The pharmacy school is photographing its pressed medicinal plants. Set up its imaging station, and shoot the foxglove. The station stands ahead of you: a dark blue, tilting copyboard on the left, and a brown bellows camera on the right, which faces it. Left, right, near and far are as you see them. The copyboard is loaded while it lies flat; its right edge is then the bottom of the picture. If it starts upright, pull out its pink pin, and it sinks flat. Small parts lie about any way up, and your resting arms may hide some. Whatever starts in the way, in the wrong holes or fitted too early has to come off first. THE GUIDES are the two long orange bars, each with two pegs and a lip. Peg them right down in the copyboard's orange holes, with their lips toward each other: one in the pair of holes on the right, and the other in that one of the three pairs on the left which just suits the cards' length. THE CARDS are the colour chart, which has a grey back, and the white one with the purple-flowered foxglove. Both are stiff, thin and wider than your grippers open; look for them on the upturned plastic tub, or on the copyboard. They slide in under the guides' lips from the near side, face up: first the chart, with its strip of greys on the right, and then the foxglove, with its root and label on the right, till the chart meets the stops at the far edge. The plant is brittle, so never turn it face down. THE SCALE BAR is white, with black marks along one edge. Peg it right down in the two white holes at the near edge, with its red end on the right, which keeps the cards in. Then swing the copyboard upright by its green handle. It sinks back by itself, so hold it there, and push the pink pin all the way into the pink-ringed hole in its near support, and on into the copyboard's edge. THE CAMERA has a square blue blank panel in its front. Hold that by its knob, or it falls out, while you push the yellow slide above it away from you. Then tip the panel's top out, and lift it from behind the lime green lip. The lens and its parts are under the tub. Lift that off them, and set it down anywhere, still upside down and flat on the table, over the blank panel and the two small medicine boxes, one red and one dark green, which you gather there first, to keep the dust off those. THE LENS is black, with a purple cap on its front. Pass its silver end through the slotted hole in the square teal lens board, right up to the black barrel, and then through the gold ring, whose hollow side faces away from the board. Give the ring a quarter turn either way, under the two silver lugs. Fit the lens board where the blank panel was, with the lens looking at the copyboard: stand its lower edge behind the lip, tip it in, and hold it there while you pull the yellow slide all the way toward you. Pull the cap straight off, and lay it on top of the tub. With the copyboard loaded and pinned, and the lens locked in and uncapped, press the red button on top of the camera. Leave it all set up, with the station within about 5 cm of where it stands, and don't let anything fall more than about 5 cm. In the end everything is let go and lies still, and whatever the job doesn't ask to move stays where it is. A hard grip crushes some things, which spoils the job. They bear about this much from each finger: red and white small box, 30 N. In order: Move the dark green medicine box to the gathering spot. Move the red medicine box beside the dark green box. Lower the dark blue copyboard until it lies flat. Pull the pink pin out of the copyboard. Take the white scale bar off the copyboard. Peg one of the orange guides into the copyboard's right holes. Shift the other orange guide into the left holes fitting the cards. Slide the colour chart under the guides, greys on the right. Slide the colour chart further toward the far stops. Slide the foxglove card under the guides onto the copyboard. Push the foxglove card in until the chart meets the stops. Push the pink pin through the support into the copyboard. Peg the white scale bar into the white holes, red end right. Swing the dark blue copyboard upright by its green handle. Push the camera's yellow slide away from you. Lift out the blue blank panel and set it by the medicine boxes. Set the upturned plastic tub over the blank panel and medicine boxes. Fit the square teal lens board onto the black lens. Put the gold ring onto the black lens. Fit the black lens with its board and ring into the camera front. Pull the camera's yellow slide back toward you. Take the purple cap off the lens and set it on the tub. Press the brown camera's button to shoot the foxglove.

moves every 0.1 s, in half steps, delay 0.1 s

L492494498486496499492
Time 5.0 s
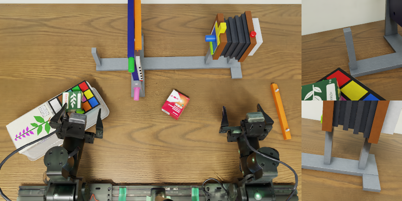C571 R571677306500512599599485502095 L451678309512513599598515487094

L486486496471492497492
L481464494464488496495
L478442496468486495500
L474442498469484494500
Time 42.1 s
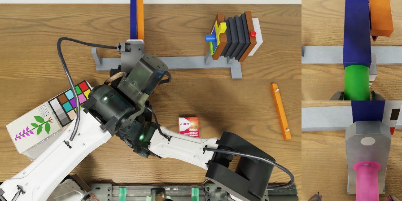C571 R489694321495555584600507502042 L490651328498564576600501502016

R517524518497502495500 L509500500
R515520519 L510498502
R515514515 L510500502
R515510510 L509500500
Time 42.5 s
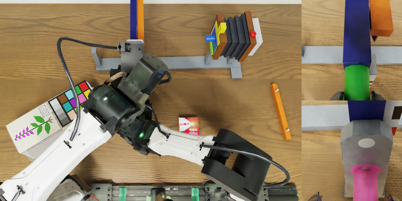C571 R490696323495555583600506502042 L490651328498564576600501502016

R515508508 L509498500
R515508508 L510500502
R515508508 L510500502
R515508508 L509500500
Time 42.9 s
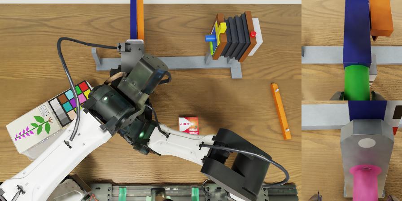C571 R490696323495555583600506502042 L490651328498564576600501502016

R512508505 L509498500
R508506502 L510498502
R504506500 L510498502
R504504500 L512500501
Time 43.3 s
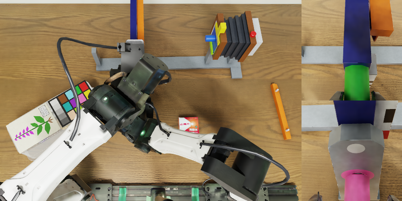C571 R491697324496556583600505501042 L490651328498564576600501502016

L510500502
L509500500
L510498502
R500500500500500500466 L509500500
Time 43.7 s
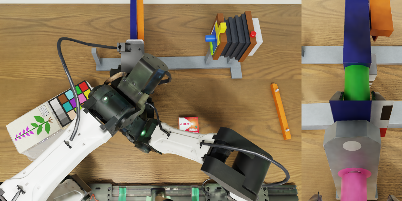C571 R492697324497556583600504501042 L490651328498564576600501502016

R500500500500500500466 L509500500
R500500500500500500485 L510500502
R500500500500500500492 L510500502
R500500500500500500492 L510500502
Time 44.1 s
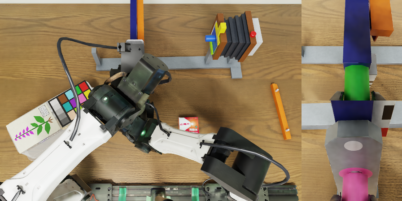C571 R491697324496556583600505501016 L490651328498564576600501502016

R500500500500500500492 L509498500
L509500500
L510500502
L510500502
L509500500
L509500500
L509500500
L510498502
L510498502
R499500494 L509498500
R498500488 L510500502
R498502483 L510500502
R498502479 L509498500
R501502477499500498490 L509500500
R500502475 L510498502
R500502479 L510500502
R500502482 L509498500
R500502484 L509498500
